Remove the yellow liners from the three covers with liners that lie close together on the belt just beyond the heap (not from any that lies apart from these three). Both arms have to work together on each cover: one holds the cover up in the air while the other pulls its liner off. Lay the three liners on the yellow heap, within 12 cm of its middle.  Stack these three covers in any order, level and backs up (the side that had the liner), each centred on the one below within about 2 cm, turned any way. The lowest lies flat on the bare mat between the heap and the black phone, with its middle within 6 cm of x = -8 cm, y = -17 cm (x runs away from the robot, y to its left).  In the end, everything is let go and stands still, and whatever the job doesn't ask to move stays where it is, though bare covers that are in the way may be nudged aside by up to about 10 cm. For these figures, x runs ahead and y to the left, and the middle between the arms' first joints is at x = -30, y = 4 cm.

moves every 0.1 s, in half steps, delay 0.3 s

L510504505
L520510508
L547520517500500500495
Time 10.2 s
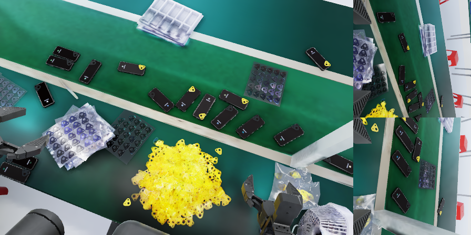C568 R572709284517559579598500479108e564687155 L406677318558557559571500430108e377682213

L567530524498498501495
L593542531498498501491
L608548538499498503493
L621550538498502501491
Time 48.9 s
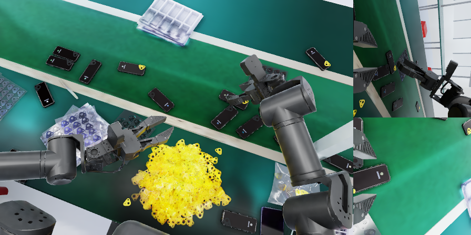C568 R554724364467587537574500567064e574656255 L493704325578531554557500418037e366652272

R497508503
R496516506
R492536512501504502500
R489552517
R489556511498504501500
R490550508
R495538504
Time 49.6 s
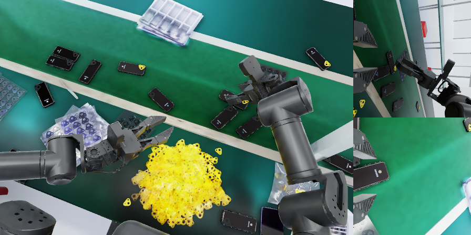C568 R554730366467586538575500566064e571657257 L493704325578531554557500418037e366652272

R497530499
R501514497500504500494
R500506496500506500494
R499502496501508502488
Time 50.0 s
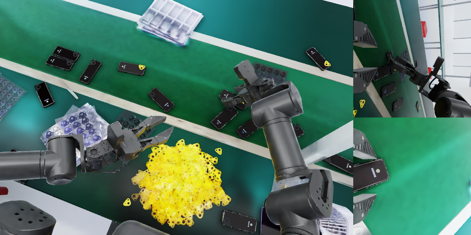C568 R553737367468587538576500565064e566658259 L493704325578531554557499418037e366652272

R501504497498512501488
R502504499498520501490e507502495
R503506501500528500494
R503508497500522500494
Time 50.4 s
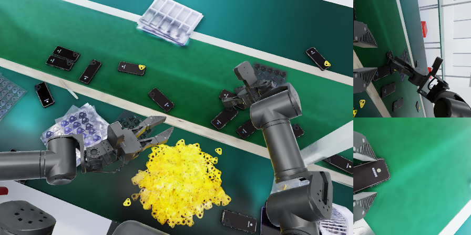C568 R553737367470587540580500560055e566659258 L493704325578531554557499418037e366652272

R498508494498516501495
R498508494498510501514
R497508497498506501511
R499500496499498503509
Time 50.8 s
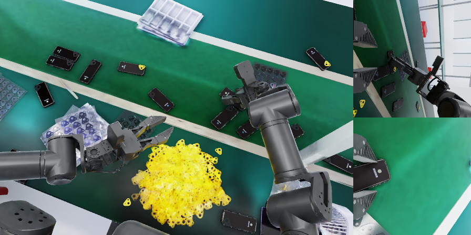C568 R554737368477587545588499547053e567660257 L493704325578531554557499418037e366652272

R499488496501492504500
R509472490506480504500
R511462485508470504500
R522474483508468504500
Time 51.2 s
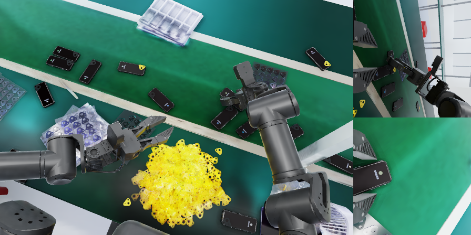C568 R553736367476587544588501547063e568660256 L493704325578531554557499418037e366652272

R520484484508468504500
R518496485505478502500e529490487
R514500491504488500500
R507500497502494499500
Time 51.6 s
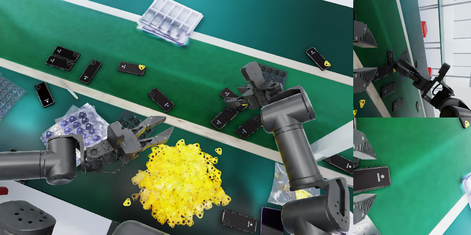C568 R555730364462583541574501567064e576659253 L493704325578531554557499418037e366652272

hold
hold
hold
hold
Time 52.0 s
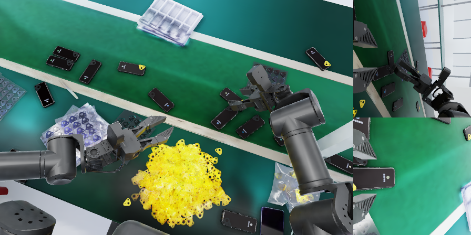C568 R557730362460582540571500571064e579658251 L493704325578531554557499418037e366652272

hold
hold
hold
R492504507
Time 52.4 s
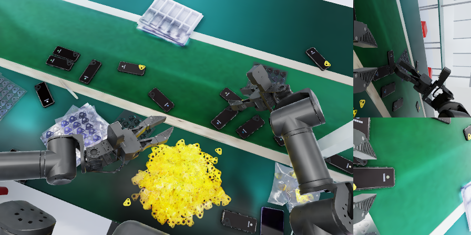C568 R557730363459582540571500571064e578658252 L493704325578531554557499418037e366652272

R487508516500498500500
R476520526500494500500
R471528532
R482530520
R496524506
R506516498500500500460
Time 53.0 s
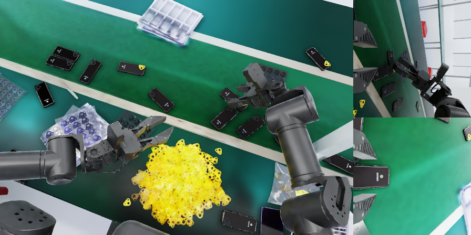C568 R552734367458582539569500573064e572657256 L493704325578531554557499418037e366652272

R501506497500498500460
R499504498498500501460
R501504497497500499460
R501504497499500498460
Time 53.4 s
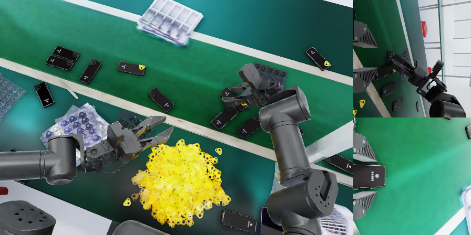C568 R551736368458582539568500573046e566657259 L493704325578531554557499418037e366652272

R501504497500500500460
R503504497
R504504499
R504504499
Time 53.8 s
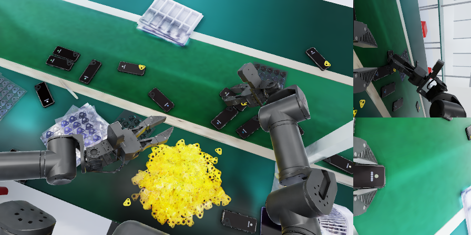C568 R551736369458582539568500574046e565657260 L493704325578531554557499418037e366652272

R504504499
R502504499
R504504499
R503504497
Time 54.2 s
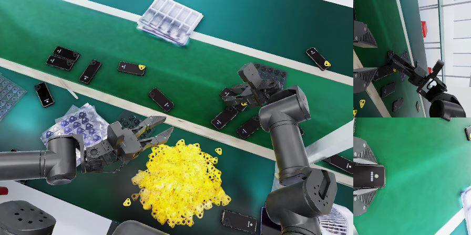C568 R551736369457582539568500573046e565657260 L493704325578531554557499418037e366652272

R501504497
R502504499
R502504499
R504504499
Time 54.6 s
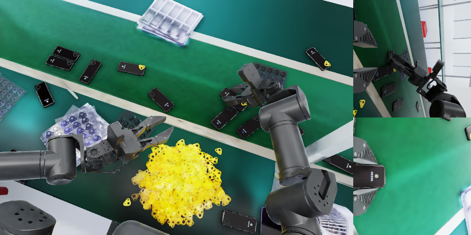C568 R551736369458582539568500573046e565657260 L493704325578531554557499418037e366652272

R501504497
R501504497
R501504497
R501504497
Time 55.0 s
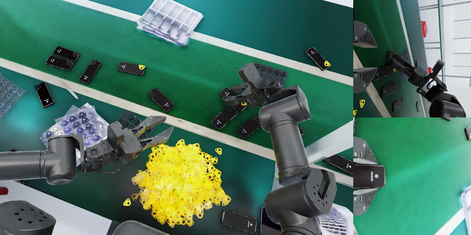C568 R551736369457582539568500573046e565656260 L493704325578531554557499418037e366652272

R501504497
R501492497
R501480497
R499448503500502500490
R492418507501502502490
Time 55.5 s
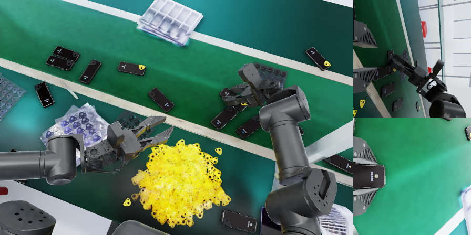C568 R552736368458582539568500573046e566656259 L493704325578531554557499418037e366652272

R473406519502522512490
R458416524501542521490
R442438522500548528490 L507500506505496502500
R441454520498548529490 L512500510508494504500
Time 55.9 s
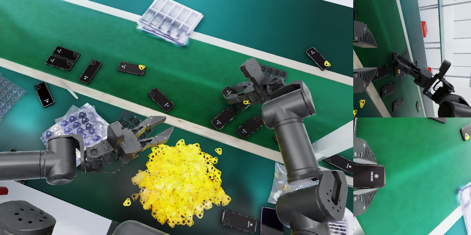C568 R552726368460582541575504566046e571656257 L493704325578531554557499418037e366652272

R437466519498548529490 L532496518517488506500
R437466521498550529490 L543494529527480509500
R439468519497550531490 L562490534536476510500
R439468519499550532490e445542495 L567494543542470514500
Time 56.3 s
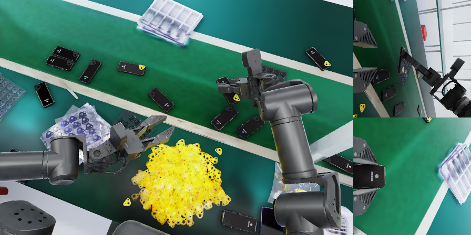C568 R543718372465577554592518534046e568660256 L495705328573530561562508422037e370658274

R441470518499550532490e454538492 L573496545544468514500
R451474518498550529490 L573496547544468514500
R455474517498542524490 L572500554540470515500e627588504
R463480514498534518490 L570502561538472516500e630572498
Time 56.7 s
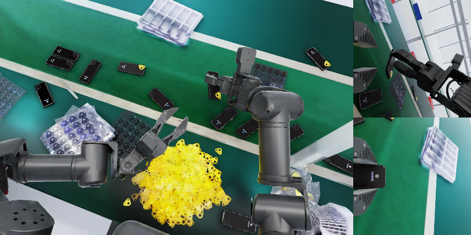C568 R532714375473573563593537496046e558669256 L508704337555515582575535444037e386676278

R474484510500522511490 L546508570522480509500
R481484507502512506490 L531510572508490504500
R491486505503506503490 L516502560504496500500
R495488504 L512496538
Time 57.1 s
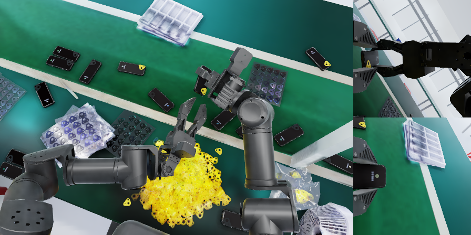C568 R525712378481571567583549472046e553673254 L521705349539498592578554469037e407689279

R497488503e518490504 L505498519
R500486504e518488504 L505494507
R507486506 L504494500
R500490504 L504494500
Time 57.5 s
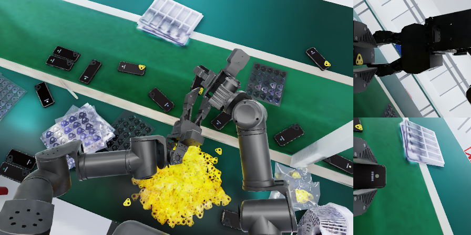C568 R523712378481571568581551470046e553673254 L523706357537497593579555471037e413690281

R496494501 L503494501
R498496501 L503494501
hold
hold
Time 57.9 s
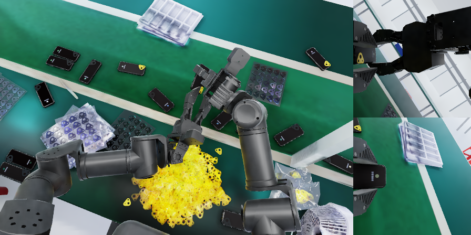C568 R524710378482570569581550470046e555673254 L523706357537496593579554471037e413690281

hold
hold
L498504505
L497508510
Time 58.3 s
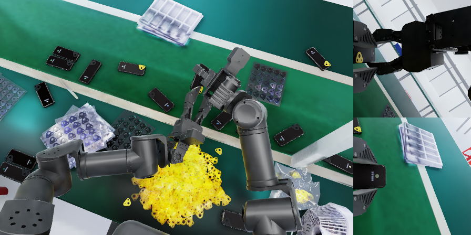C568 R524710379482570569581550470046e555672254 L523706358537496593579554471037e414690281

L494516517
L493520522498500501500
L491518516
L492512507
